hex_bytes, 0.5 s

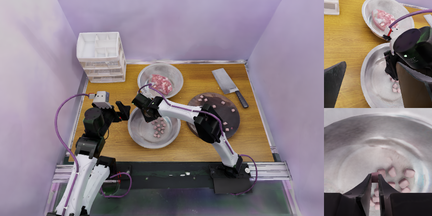R -69 911 454, -19 89 41, 90 -1 45, 11. L -195 717 417, 24 25 94, 94 -30 -16, 86. Camera 965, 0 87 50, 100 0 0

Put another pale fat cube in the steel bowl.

7FC80580180B7E7805A8C800800800800800800000
